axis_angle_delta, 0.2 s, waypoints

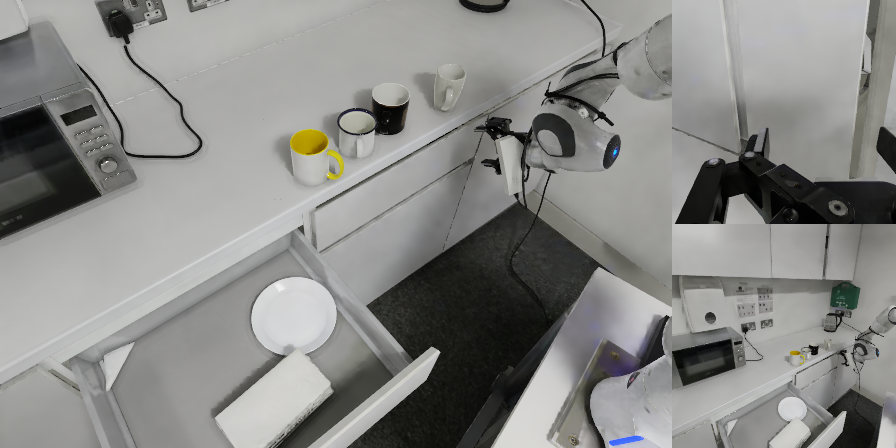R 546 -403 -70, 81 -18 -56, 54 -13 83, 88. Camera 277 491 710, 39 -46 -80, -76 -65 0

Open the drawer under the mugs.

position: 0.8 -0.5 -0.4; rotation: -0.41 -0.78 0.47 0.8
